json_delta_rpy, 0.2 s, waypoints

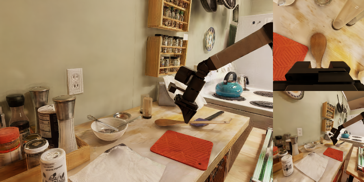R 360 89 38, 32 20 -93, 56 -83 2, 16. Camera 59 759 336, 66 -71 -23, -73 -68 3

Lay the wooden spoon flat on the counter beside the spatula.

{"arm": {"position": {"x": -23.4, "y": -26.3, "z": 21.2}, "rotation": {"roll": -2.5, "pitch": 1.1, "yaw": 14.0}, "grip": 0.00}}
